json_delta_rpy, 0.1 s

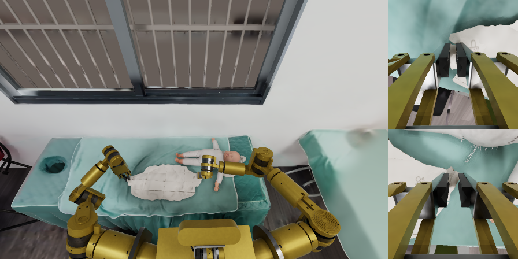R 445 -45 81, 38 -1 -93, 0 -100 1, 14. L 440 486 80, 0 0 -100, 34 -94 -1, 8. Camera -87 47 1286, 62 -3 -78, -3 -100 1

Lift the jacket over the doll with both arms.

{"right": {"position": {"x": 0.4, "y": -1.8, "z": 6.2}, "grip": 0.00}, "left": {"position": {"x": -0.7, "y": -1.8, "z": 5.9}, "grip": 0.00}}
